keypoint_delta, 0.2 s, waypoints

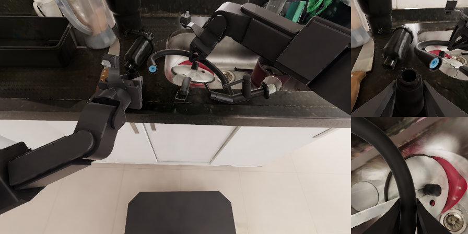R 65 385 474, -39 90 18, 51 5 86, 20. L -121 337 322, 19 30 93, 98 -1 -20, 39. Base. Camera 546, 0 86 50, 100 0 0

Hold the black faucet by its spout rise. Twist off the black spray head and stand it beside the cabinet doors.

R501500500512501517492499483 L498502502461501508539499492 B500500500
